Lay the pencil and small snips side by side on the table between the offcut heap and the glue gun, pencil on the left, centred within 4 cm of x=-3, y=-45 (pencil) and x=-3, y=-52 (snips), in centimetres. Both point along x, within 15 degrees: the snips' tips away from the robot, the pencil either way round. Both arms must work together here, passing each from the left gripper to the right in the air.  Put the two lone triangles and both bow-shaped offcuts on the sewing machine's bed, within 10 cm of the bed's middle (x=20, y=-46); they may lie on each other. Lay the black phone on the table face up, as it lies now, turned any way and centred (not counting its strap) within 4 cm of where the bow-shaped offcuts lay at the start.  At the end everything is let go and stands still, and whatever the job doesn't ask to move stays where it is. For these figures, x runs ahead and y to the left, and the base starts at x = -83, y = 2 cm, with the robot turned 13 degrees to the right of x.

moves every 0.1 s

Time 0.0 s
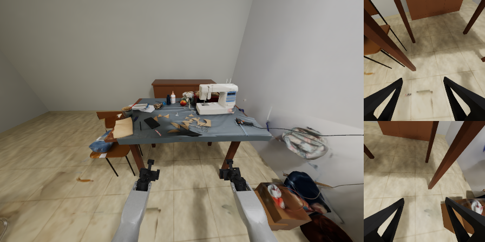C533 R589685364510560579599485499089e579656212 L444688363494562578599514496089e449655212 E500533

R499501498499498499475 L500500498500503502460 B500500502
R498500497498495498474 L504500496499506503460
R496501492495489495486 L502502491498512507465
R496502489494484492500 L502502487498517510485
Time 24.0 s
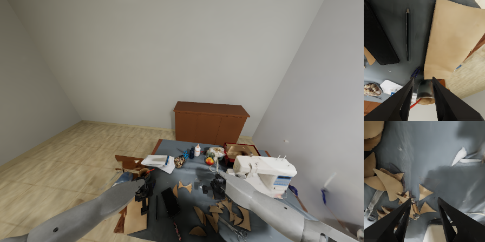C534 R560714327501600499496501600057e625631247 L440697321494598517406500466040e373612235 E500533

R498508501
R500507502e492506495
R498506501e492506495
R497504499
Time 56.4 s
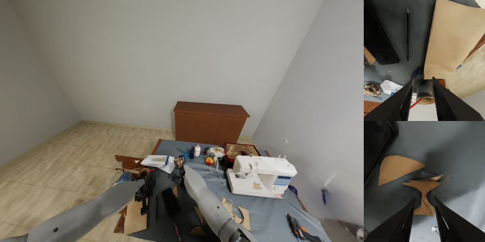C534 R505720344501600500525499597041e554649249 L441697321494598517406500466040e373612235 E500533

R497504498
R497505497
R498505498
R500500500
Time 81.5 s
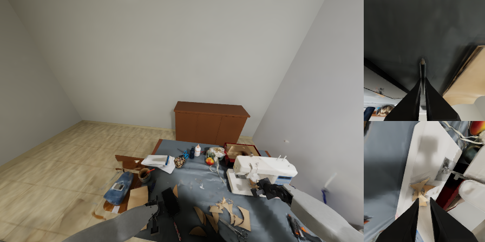C534 R629690333500584554473448581027e649615201 L457720309495596526402500480008e382624232 E500533

R449493475508485511514 L501483499
R437498477510481515508 L511468499501501493500
R435501476510481516500 L518459499501501487500
R437499479510481516500 L529461500502502480500
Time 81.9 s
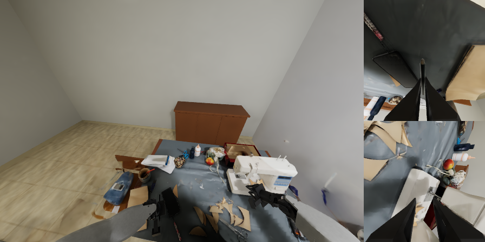C534 R605688326468571563466430563037e650613193 L465709307509596527403514482008e378620230 E500533

R438498480511481516500 L537472497503503475500
R439497483512481516500 L541479493502503472500
R440496484512482515500 L539483491502502472500
R441497484511482515500 L539484492502502472500
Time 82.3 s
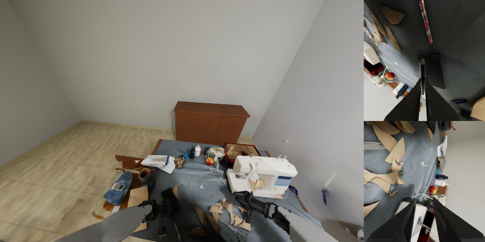C534 R579687317437550559469414540037e645618190 L483700305549582529416554488008e376618226 E500533

R441493488512482516500 L538484494502502472500
R441492490513482516500 L538484496502502472500
R441492491513482516500 L538484496502502472500
R440493489512482515500e480523522 L542484494502503471500
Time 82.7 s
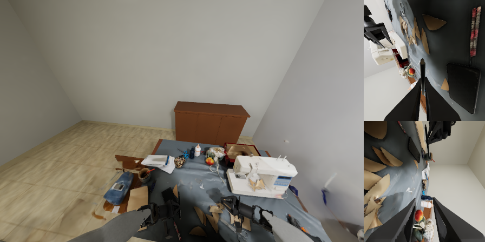C534 R554686310414523545483403517037e638627194 L498692304579554531445584494008e378621223 E500533

R442493491512483515500e481521527 L544484493501504471500
R453492495511486512500 L543484495501503473500
R462493500509490509500 L544483496502502473500
R474493500506494506500 L540485496502502477500
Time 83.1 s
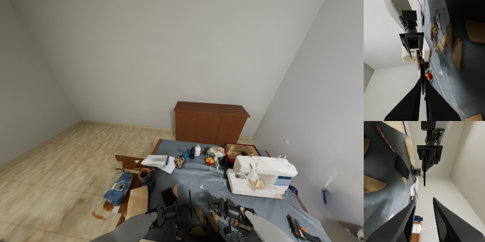C534 R536684306404503529497400502037e631634202 L514684303594517529483598499008e387630223 E500533

R482496500503496504500e500500518 L534489496501502481500
R492497500501498502500e507494515 L524492496501502487500
R501500502 L515495499500501492500
R508496509 L508497500500501497500
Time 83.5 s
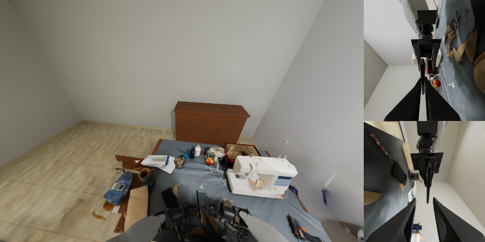C534 R531684304403500525500400501037e630635206 L523681301596500527500600501008e395637223 E500533

R505497505 L503499500
R502498502
R502498501
R502499501
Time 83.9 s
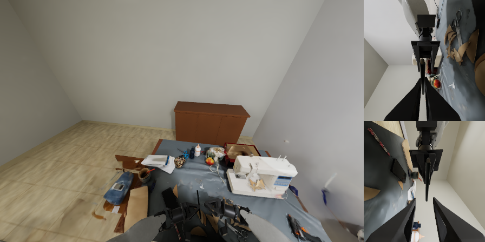C534 R532683306403500526500400500037e631634206 L524681301596499527500600501008e395637223 E500533

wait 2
R494498502
R488497503
R479494506
R471492507e491505513
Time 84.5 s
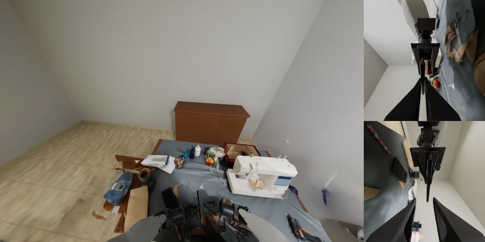C534 R529684307404502527499400501037e630635207 L524682301596500527500600500008e395637223 E500533

R473491506e494504514
R481491506
R493493508
R496496503
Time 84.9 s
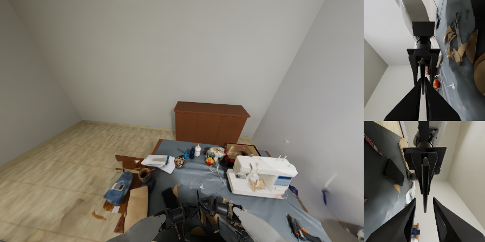C534 R522682308403501526500400500037e628637210 L524682301596500527500600500008e395637223 E500533

R498497501501500500469
R498498500501500500469
R498498500500500500483
R498498500 L500498500
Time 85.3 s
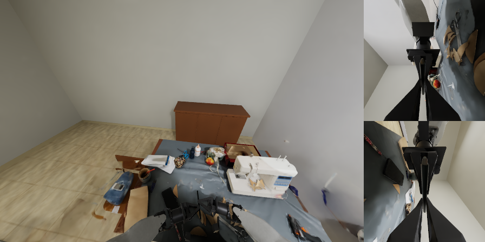C534 R522682308403500526500400500008e628637211 L524682301596500527500600500008e395637223 E500533

R498499500
L500498500
hold
R499498500
R499498500
hold
hold
hold
R500498500
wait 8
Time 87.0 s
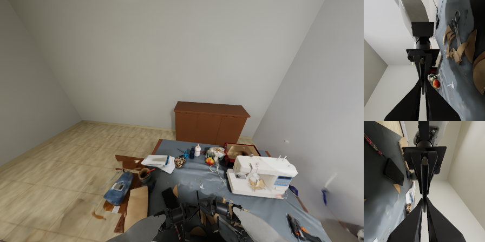C534 R522682308404501526499400500008e628637211 L523682301596500527500600500008e395637223 E500533

L500499500500500500518
L500499500500500500518
L500499501500500500512
hold
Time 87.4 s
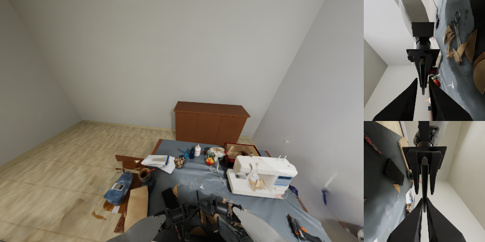C534 R522682308404501526499400500008e628637211 L523682301596500527500600500024e395637223 E500533

hold
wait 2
R507499498 L493498498
R514499497 L486498497
R531501493500500496500 L468502498500500505500
